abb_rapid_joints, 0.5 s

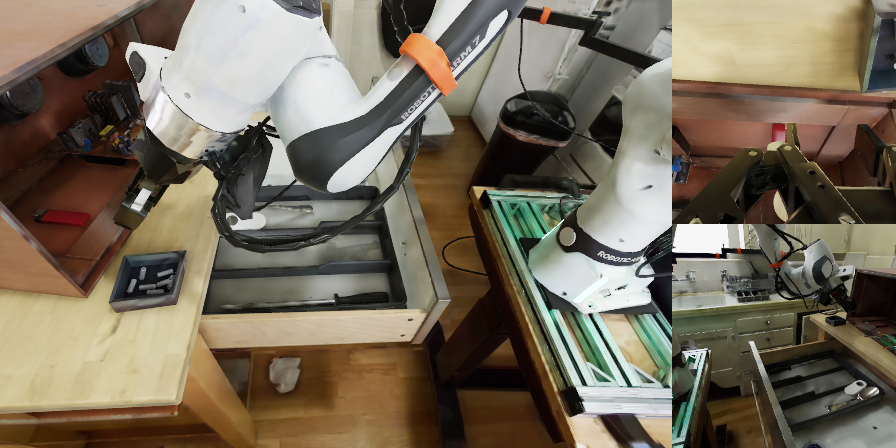R joints 2 24 1 -113 -35 175 37, 753 75 85, 64 -2 -77, 2 100 -1, 47. Camera 494 381 414, -3 -67 -74, -100 -2 6
MoveAbsJ [1.7,23.6,1.2,-112.5,-35.3,174.6,37.2], vmax, fine, tool0;
g_MoveTo 47.5;

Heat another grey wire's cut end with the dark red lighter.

MoveAbsJ [6.6,35.9,-6.8,-97.9,-36.6,176.0,44.0], vmax, fine, tool0;
g_MoveTo 47.9;
